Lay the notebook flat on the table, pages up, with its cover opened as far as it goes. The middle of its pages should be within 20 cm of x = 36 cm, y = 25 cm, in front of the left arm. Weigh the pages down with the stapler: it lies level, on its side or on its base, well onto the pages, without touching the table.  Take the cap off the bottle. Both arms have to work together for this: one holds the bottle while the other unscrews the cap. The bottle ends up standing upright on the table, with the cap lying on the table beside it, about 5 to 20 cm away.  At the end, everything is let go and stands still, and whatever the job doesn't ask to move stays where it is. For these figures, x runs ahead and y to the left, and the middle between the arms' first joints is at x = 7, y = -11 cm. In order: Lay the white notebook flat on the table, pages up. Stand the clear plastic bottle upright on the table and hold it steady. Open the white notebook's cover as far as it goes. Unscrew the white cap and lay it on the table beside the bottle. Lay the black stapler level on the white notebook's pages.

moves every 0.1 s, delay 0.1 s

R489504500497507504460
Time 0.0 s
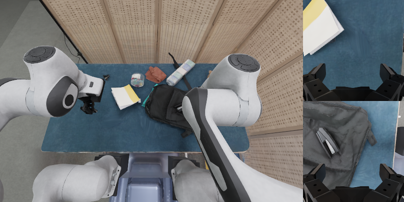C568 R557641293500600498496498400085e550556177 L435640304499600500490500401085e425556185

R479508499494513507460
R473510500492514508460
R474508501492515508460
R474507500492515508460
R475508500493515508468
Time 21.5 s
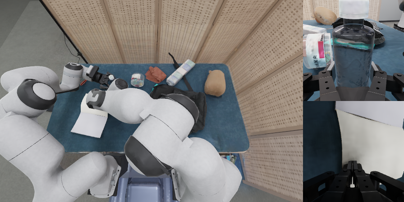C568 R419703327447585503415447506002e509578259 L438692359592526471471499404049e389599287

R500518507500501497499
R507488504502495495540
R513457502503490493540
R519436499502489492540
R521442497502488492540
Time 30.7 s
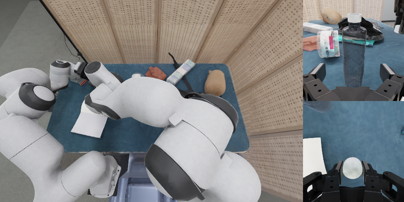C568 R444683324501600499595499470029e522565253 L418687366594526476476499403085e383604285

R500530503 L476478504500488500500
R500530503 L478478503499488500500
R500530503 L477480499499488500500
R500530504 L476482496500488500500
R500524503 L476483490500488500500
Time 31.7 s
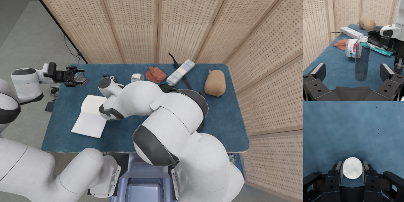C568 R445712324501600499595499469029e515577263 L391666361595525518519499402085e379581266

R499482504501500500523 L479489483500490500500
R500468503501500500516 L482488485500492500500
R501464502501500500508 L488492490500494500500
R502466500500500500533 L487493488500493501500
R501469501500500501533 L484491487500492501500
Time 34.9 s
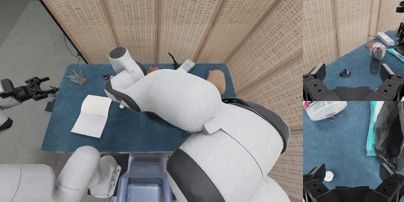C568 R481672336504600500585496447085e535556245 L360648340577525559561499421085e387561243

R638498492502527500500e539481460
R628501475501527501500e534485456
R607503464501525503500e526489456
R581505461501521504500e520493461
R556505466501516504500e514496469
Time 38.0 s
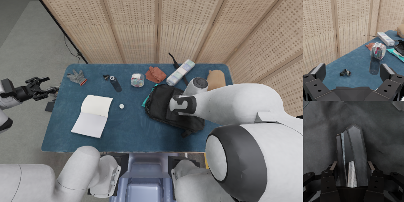C568 R559704318501600500537500407043e553553243 L360648340577525559561499421085e387561243

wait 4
R500481500
R500463500
R500451499
R501455498
R501460499
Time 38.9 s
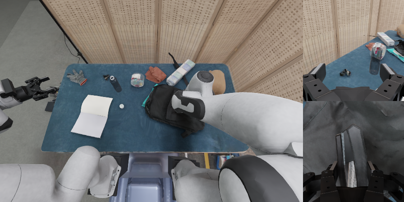C568 R558689318500600500537500407043e554549230 L360648340577525559561499421085e387561243

R501458500
R501456500
R501457499
R501476500
R501493500
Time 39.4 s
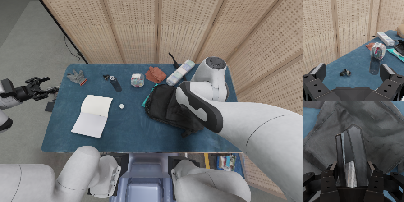C568 R558667317500600500537500407043e555547214 L360648340577525559561499421085e387561243

R501505500
R501502502
R501499502
R501499501
hold
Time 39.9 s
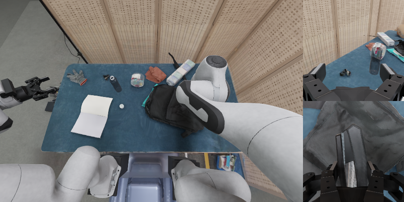C568 R558667317500600500537500407043e555547213 L360648340577525559561499421085e387561243

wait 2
R498499502e500500502
R492498507e499500506
R483498514500501498490e497500513
R472498520499502497490e494501521
R462498525499503497490e491501526
R452496527500504497490e489503528
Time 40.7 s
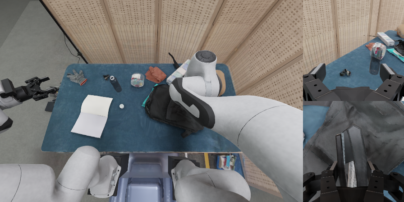C568 R550666324503600500535499406043e553548219 L360648340577525559561499421085e387561243

R442497528501504497490e486504531
R431499526501504497490e482506533
R422502523501504497490e478509535
R413503518501504498490e474512536
R404505510501505499490e470515533
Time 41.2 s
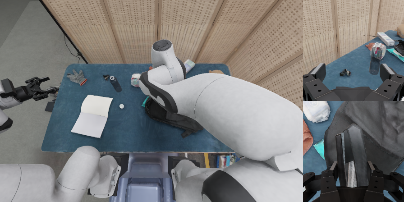C568 R514665337508600502528500404043e545551235 L360648340577525559561499421085e387561243

R398507501501505499490e466517531
R397509492501506499490e464520528
R395510482501506501490e462522524
R395511471500506502490e461524519
R400512463499507502490e461526515
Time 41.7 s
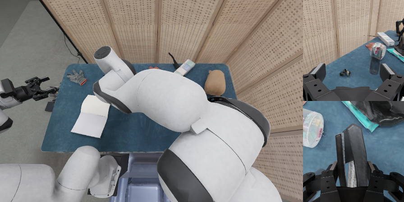C568 R458670333507600503519502402043e527561249 L360648340577525559561499421085e387561243

R408513458499507502490e462527512
R415513454499507502490e463527508
R425512450498507502490e466526503
R434510451497507502490e469525501
R445509455497507501490e473523499
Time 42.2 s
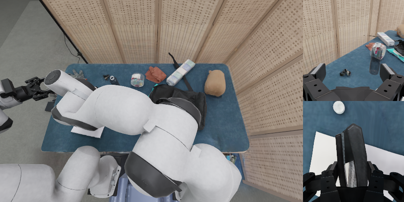C568 R411676309502600500506500400043e509573253 L360648340577525559561499421085e387561243

R456508460498506501490e477520498
R466507467498504501490e482516497
R477506476499503501490e488512498
R488504488e493508499
R496502496e496504500
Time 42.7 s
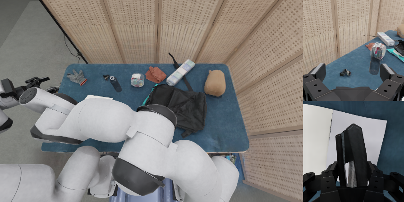C568 R392680291500600497497497400043e499581252 L360648340577525559561499421085e387561243

hold
hold
hold
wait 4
R500513500
R500526500
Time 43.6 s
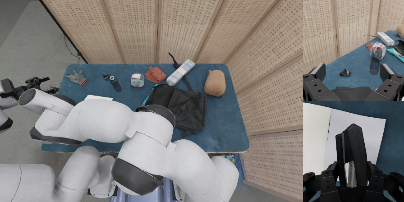C568 R391680291500600497497497400043e498583252 L360648340577525559561499421085e387561243

R499536501499500500490
R499533501
R499528502
R500528501
R500527500
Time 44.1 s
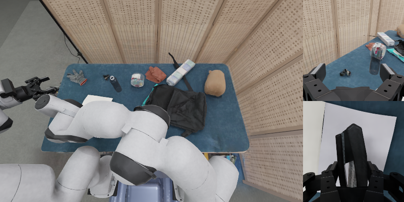C568 R392697291500600495497495400043e495589255 L360648340577525559561499421085e387561243

R499523500
R499517500
R499515500
R500509501500501500532
R500503501500501500532
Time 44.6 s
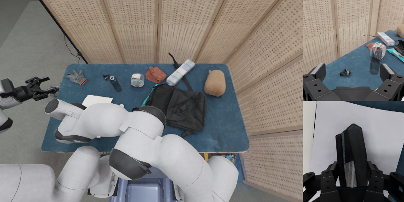C568 R392708291500600495497495400043e493594256 L360648340577525559561499421085e387561243

R499498501500500500532
R501500499500500499526
R501500499500500500517
R500500500500500500509
hold
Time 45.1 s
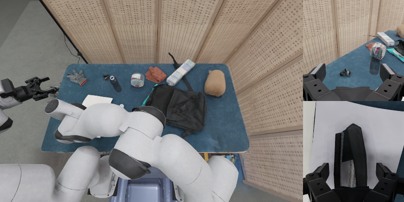C568 R391708291500600495496495400075e493594256 L360648340577525559561499421085e387561243

hold
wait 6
R500479500
R500457500
R501442500
R502446498
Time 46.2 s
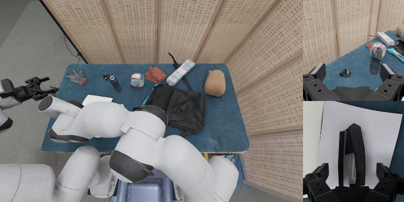C568 R391696292500600496497496400075e495590255 L360648340577525559561499421085e387561243

R501455499
R500453500
R500470499
R500492498
R500509499
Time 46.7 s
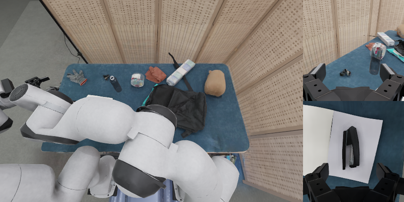C568 R391673291501600496497496400075e499581251 L360648340577525559561499421085e387561243

R499505501
R500497501
hold
hold
hold
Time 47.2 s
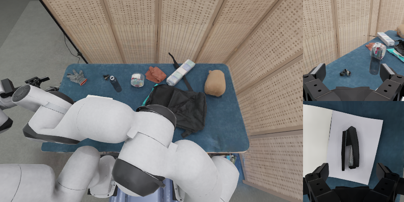C568 R391675291501600495497496400075e499581252 L360648340577525559561499421085e387561243

hold
hold
hold
hold
hold
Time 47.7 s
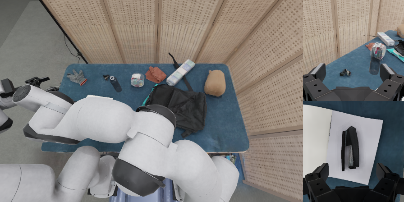C568 R391675291500600495497495400075e499581252 L360648340577525559561499421085e387561243

hold
hold
hold
hold
hold
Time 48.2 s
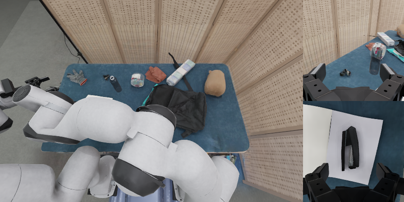C568 R391675291500600495496495400075e499581252 L360648340577525559561499421085e387561243

hold
hold
hold
hold
hold
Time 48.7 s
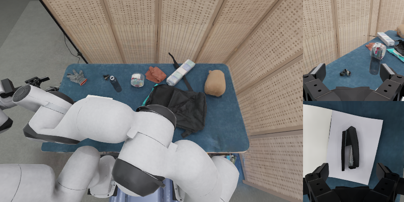C568 R391675291500600495497495400075e499581252 L360648340577525559561499421085e387561243

done
